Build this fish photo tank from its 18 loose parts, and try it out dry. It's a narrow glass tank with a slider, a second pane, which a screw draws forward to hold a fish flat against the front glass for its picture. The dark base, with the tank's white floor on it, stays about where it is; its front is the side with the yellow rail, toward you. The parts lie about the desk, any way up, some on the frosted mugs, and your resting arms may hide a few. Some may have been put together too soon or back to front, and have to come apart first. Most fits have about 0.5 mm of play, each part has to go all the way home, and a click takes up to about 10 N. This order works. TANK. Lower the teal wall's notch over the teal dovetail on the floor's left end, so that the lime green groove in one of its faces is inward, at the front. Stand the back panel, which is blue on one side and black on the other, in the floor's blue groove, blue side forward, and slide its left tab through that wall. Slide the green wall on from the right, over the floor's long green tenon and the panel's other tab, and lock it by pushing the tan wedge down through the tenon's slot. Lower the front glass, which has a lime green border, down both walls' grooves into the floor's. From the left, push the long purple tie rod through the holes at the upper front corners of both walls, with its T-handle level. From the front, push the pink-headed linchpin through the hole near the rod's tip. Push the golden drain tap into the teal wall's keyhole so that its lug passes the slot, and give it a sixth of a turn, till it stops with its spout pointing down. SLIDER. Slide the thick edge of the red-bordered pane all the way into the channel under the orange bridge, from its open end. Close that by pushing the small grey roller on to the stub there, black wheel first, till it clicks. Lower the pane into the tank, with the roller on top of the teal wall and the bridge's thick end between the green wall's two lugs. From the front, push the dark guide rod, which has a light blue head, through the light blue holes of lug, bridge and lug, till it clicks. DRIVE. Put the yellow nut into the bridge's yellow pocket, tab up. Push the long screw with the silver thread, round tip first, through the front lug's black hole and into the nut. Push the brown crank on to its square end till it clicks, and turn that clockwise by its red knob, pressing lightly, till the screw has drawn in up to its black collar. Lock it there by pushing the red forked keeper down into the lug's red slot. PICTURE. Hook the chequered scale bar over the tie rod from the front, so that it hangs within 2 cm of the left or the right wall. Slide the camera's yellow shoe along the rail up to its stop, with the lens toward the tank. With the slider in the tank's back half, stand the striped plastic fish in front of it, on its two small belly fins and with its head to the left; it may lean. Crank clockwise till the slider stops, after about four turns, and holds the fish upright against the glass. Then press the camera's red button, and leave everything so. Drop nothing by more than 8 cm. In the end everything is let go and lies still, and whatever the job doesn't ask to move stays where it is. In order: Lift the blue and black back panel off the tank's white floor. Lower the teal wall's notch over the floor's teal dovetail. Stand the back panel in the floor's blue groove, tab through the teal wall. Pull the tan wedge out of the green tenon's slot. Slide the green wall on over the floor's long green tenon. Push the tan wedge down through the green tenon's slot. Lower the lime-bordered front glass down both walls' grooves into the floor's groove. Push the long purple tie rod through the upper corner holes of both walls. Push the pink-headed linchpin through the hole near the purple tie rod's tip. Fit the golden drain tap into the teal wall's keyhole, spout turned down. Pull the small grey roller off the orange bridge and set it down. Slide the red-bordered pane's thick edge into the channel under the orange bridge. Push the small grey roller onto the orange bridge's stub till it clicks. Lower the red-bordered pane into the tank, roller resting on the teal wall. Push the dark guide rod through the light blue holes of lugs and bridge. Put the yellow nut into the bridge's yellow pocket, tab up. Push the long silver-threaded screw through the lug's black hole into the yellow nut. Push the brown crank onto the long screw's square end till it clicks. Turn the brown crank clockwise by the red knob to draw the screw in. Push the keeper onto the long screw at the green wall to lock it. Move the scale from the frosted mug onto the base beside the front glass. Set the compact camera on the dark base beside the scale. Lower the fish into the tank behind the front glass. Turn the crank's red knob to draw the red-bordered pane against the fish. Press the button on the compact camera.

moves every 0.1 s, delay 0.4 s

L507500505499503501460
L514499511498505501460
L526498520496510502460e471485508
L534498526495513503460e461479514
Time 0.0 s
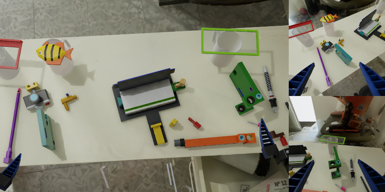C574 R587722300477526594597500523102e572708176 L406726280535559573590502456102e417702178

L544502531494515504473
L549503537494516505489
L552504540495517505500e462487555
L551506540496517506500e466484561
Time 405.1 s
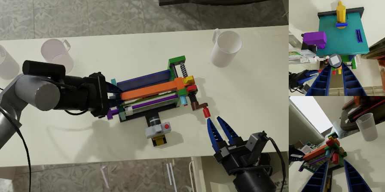C574 R546741302458520589580554526035e615690198 L483745320568572516480496598022e402685253

hold
L500501499499500500521
L500501499499500500521
L500501500500500500516
L499500502
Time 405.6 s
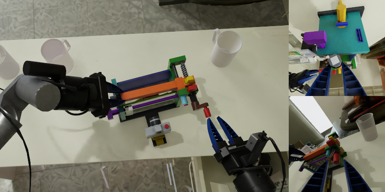C574 R546741302458520589580554526035e615690198 L484745320568572516480496598022e402685253

L499500502
hold
hold
L496495500
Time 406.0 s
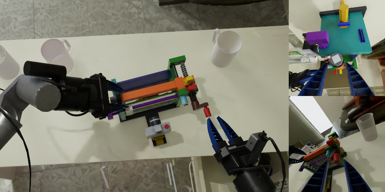C574 R546741302458520589580554526035e615690198 L484746319568572515481497598041e402685253

L492491499
L490490499
L488491499
L488490499
L488491499501500500500
L489490499
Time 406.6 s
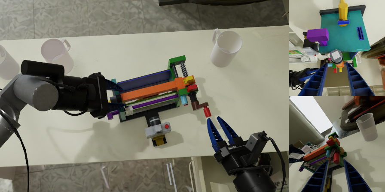C574 R546741302458520589580554526035e615690198 L483743319568571515481497598041e401685253

L488490498
L489490499
L493495499
L496499500
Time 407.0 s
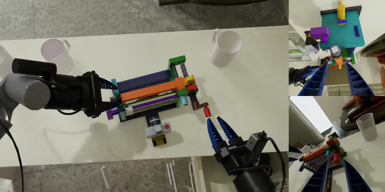C574 R546741302458520589580554526035e615690198 L479739319569571516481496598041e398682252

L497500500
L497500500
L497500500
L497500500
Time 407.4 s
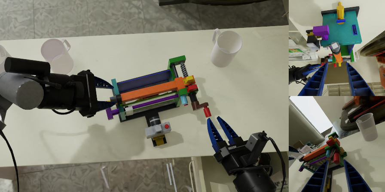C574 R546741302458520589580554526035e615690198 L477737318569571516481496598041e397680250

L497500500
hold
hold
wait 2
L505501498499500502460
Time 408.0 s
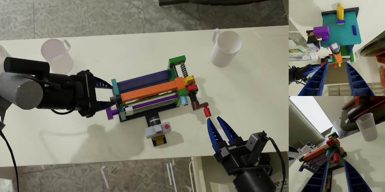C574 R546741302458520589580554526035e615690198 L477737318569571516481496598041e397680250

L510503496497500504460
L520505492495501507473
L527507490494501509493
L541508485493502511500
L546510482491501514500
